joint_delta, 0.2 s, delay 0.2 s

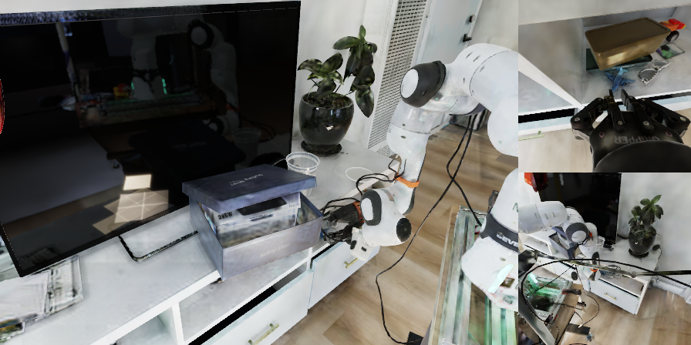R joints -55 83 11 -100 158 131 -9, 433 -301 -167, 71 -30 -63, -44 -90 -6, 24. Camera 179 699 707, 42 -75 -52, -86 -51 3

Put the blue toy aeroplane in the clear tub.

R491495512486532482436501
